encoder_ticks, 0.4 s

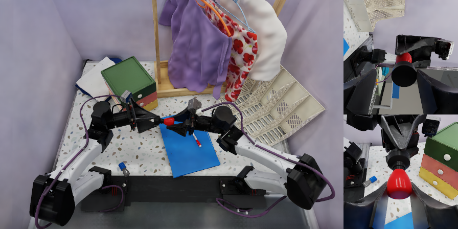R joints 43 64 35 32 -38 2, 188 19 272, 16 99 4, 99 -16 -1, 34. L joints -15 56 28 21 57 -85, 205 84 263, 31 -95 -6, 4 -5 100, 66. Camera -167 11 968, 49 0 -87, 0 -100 0
2539,2779,2445,2415,1620,2068,34,1881,2688,2364,2290,2698,1081,66

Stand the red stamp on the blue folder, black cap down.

2544,2778,2468,2313,1639,2042,0,2013,2562,2433,1959,2695,1288,66
